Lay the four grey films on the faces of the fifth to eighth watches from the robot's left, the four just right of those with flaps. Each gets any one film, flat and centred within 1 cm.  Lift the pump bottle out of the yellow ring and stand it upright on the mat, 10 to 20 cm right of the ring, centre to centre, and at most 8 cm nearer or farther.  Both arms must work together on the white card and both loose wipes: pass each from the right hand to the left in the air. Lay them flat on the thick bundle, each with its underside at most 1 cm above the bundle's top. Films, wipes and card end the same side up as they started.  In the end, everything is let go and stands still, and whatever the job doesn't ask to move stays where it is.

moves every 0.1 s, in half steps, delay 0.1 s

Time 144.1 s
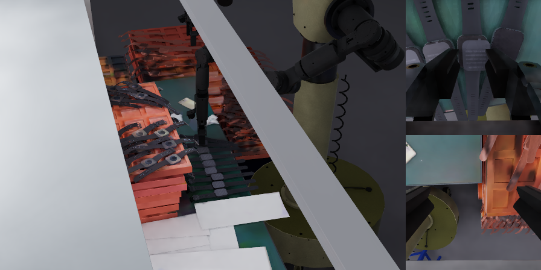C535 R487797836499600502480498598079e524759869 L499835713499600500496500600029e557748672 E500552

hold
hold
hold
L500500500500508500523
L500500500500516500523
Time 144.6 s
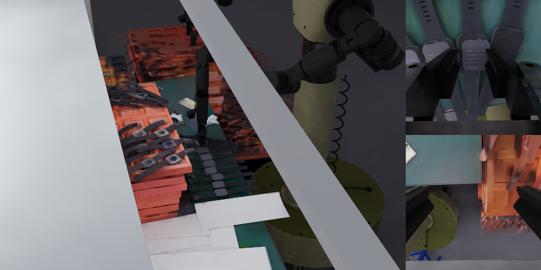C535 R487797836499600502480498598079e524759869 L499835713499600500497500600032e557748672 E500552

L500498502500530500517
L500496502500544500500
L500496502500554500500
L500498502500558500500
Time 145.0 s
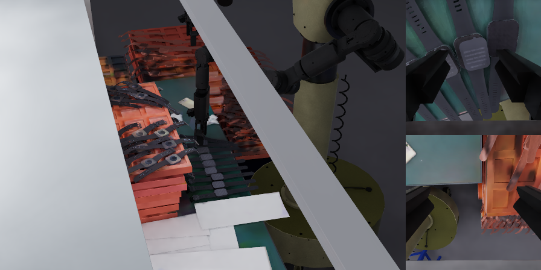C535 R487797836499600502480498598079e524759869 L499835714499600500525500597051e556747672 E500552

L500498502500558500500
L502498502500560500500
L500500502500560500500e503502507
L500502502500558500500e504504509
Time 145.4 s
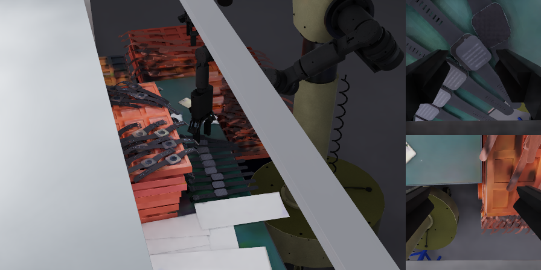C535 R487797836499600502480498598079e524759869 L498834714499600501571500570051e555746671 E500552

L500502502500558500500
L500502500498560500500
L500502500498554500500
L500502500500550500500
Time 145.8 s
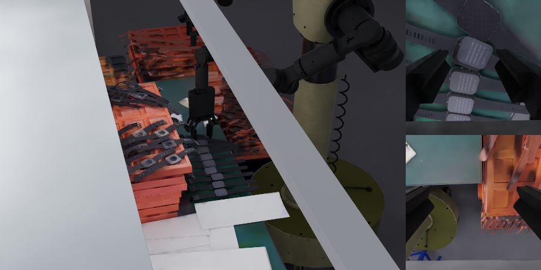C535 R487797836499600502480498598079e524759869 L499835714500600500594500533051e555745672 E500552

L500504500500542500500e505512503
L500504500500534500500e508514508
L500502500500522500500
L502502500500512500500
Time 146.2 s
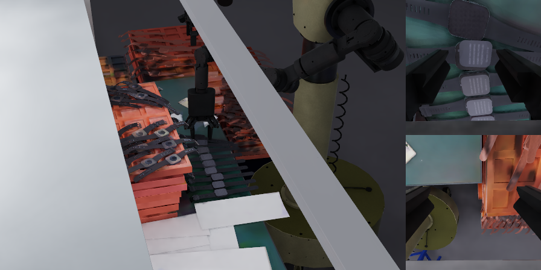C535 R487797836499600502480498598079e524759869 L498835714500600500600500507051e555746673 E500552

hold
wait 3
L500504500
L502508500
L502512500
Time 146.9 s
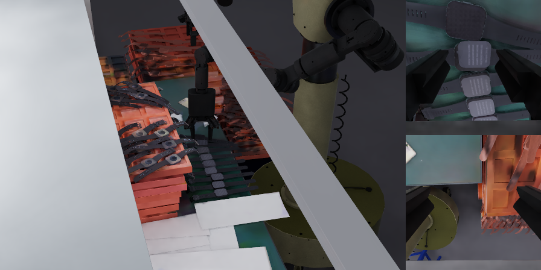C535 R487797836499600502480498598079e524759869 L499836714500600500600500505051e556746673 E500552

L502514502
L502512502
L502510500
L502506500
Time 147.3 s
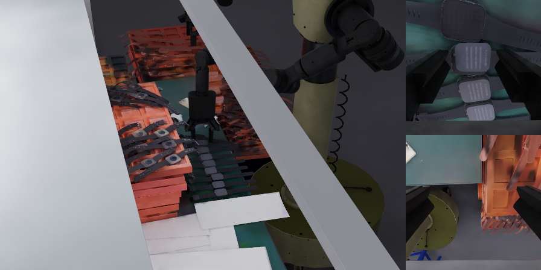C535 R487797836499600502480498598079e524759869 L499838714500600500600500505051e556747673 E500552

Le505508505
hold
hold
hold
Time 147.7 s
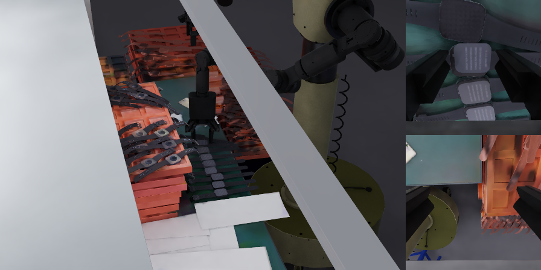C535 R487797836499600502480498598079e524759869 L499839714500600500600500505051e557748674 E500552

hold
L500500500500502500495
L500500500500502500495
L500500500500500500495
L500500500500500500495
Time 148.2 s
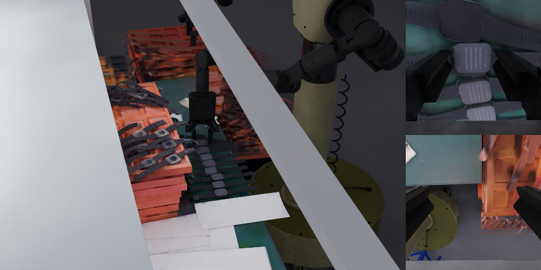C535 R487797836499600502480498598079e524759869 L499839714500600500600500504046e557748674 E500552

L500500500500500500495
L500500500500500500495
L500500500500500500495
L500500500500500500495
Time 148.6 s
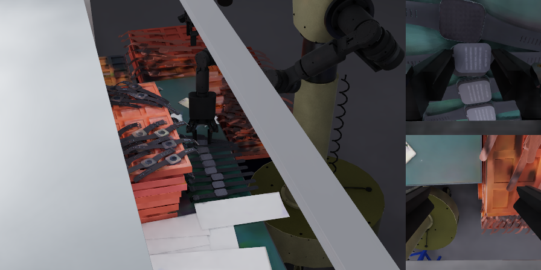C535 R487797836499600502480498598079e524759869 L499839714500600500600500504040e557748674 E500552

L500500500500500500495
L500500500500500500508
hold
hold
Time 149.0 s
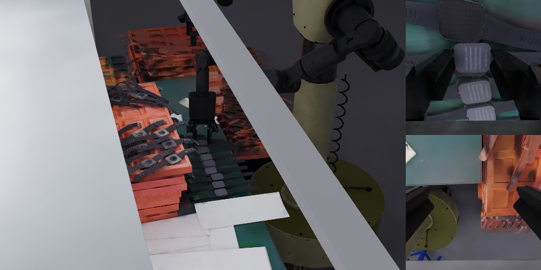C535 R487797836499600502480498598079e524759869 L499839714500600500600500504039e557748674 E500552

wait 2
L500490500
L500482500
L497488495
L494496490
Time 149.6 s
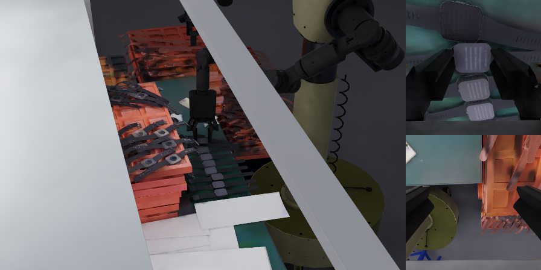C535 R487797836499600502480498598079e524759869 L499837714500600500600500503039e556748674 E500552

L495506495
L498512498
L500506500
hold
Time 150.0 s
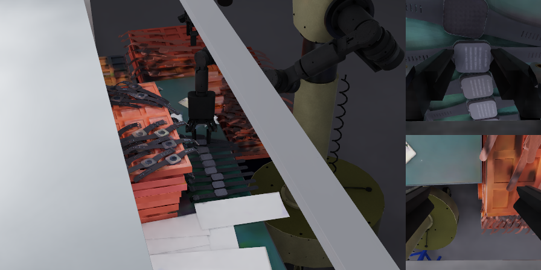C535 R487797836499600502480498598079e524759869 L499838713500600500600500504039e556747673 E500552

hold
hold
R491502486498494502480 L500500500500500500525
R484504470497490505480 L500500500500500500525
R469508438493480511485 L500500500500500500519
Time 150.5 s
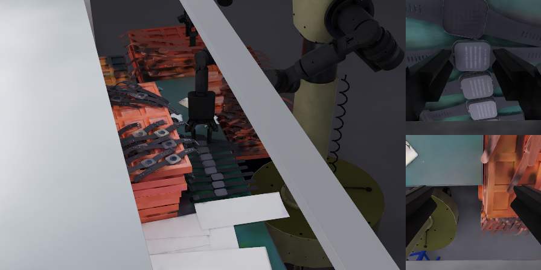C535 R486797834498600501478499598066e523759869 L499838713500600500600500504051e556747673 E500552

R455512410489468514500e489490483 L500500500500500500505
R446514395488462516505e488490479 L500486500
R440514386488460518500 L500470500
R439514380485460519500 L507462489514492503500
